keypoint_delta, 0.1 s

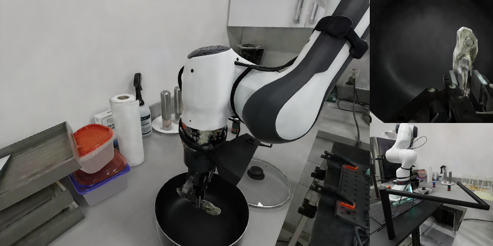R 34 381 317, -1 100 -3, -54 -3 -84, 21. Camera 523, 0 48 88, 100 -1 0

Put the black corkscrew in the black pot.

R491538494492499488513502525
